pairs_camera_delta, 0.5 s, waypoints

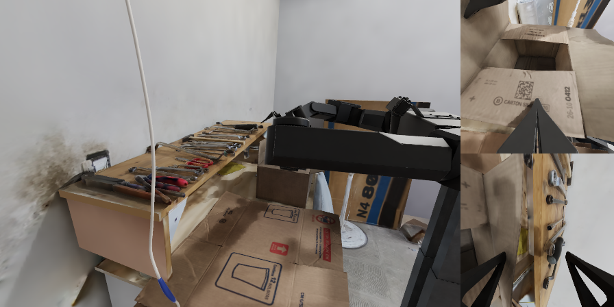R 182 -107 1075, -85 44 30, -48 -87 -9, 99. L 268 54 954, 23 30 92, 96 9 -27, 0. Camera 529, 0 -95 -32

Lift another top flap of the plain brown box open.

R: position x=-9 y=-10 z=+8 rotation rx=-0.3 ry=+0.9 rz=+1.4 | L: position x=+2 y=+28 z=-3 rotation rx=-2.5 ry=-0.1 rz=+0.5
